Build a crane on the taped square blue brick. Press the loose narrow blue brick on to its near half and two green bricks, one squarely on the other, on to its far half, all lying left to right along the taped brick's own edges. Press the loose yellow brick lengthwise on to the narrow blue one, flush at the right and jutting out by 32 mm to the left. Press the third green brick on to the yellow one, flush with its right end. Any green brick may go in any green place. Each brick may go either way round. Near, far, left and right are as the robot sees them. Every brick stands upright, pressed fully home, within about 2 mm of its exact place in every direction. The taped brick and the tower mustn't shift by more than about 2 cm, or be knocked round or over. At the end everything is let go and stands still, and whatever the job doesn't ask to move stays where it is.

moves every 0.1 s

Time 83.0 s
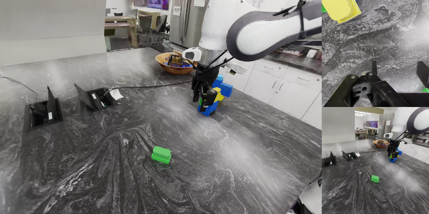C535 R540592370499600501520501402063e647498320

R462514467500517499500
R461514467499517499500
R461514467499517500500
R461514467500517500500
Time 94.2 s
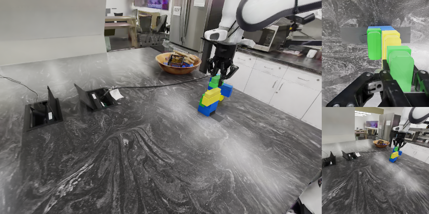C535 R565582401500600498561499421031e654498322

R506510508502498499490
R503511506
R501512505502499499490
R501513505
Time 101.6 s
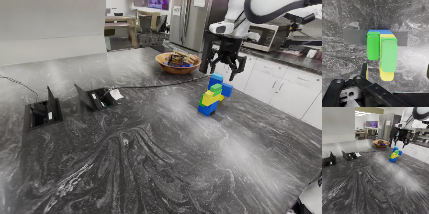C535 R568575402499600501564501423087e657497320

R502490492
R501492493
R501492493
R501492493
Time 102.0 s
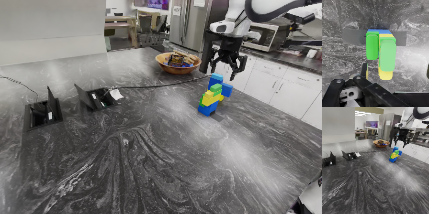C535 R568575401499600500564501423087e658497320

R501493494
R500494496
R501496498
R501499499
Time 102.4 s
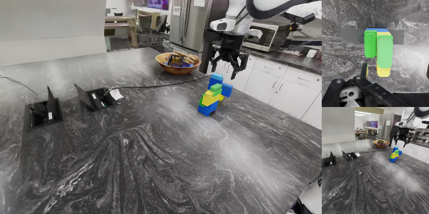C535 R569573400500600500563500423087e658497320

hold
hold
hold
hold
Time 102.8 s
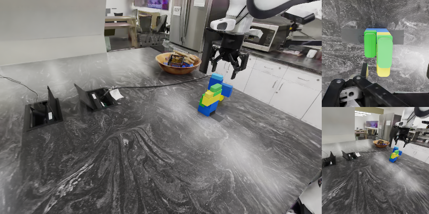C535 R569573400500600500563500423087e658497320

hold
hold
hold
hold
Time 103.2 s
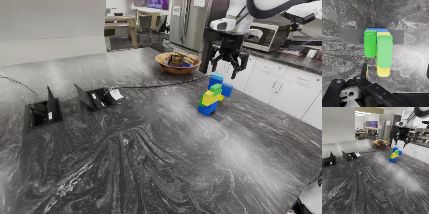C535 R569573400500600500563500423087e658497320

hold
hold
hold
hold
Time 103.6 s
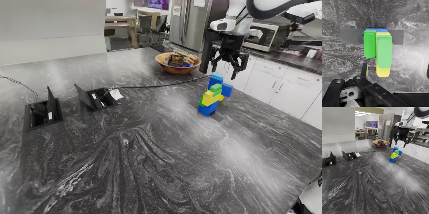C535 R569573400500600500563500423087e658497320

done
